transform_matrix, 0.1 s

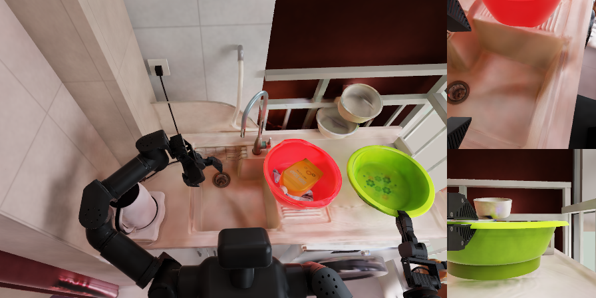R 242 -688 355, 99 -14 -1, -1 1 -100, 5. L 398 95 428, 2 -44 -90, -32 85 -42, 108. Camera -87 44 1366, 56 -1 -83, -3 -100 -2
right matrix: -0.138 -0.009 0.990 0.242 -0.990 0.007 -0.138 -0.688 -0.006 -1.000 -0.010 0.355; gripper: 0.005
left matrix: -0.949 -0.316 0.023 0.398 -0.294 0.851 -0.436 0.095 0.118 -0.420 -0.900 0.428; gripper: 0.108

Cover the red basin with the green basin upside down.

right matrix: -0.139 -0.001 0.990 0.242 -0.990 0.002 -0.139 -0.689 -0.002 -1.000 -0.001 0.359; gripper: 0.000
left matrix: -0.949 -0.316 0.023 0.398 -0.294 0.851 -0.436 0.095 0.119 -0.420 -0.900 0.428
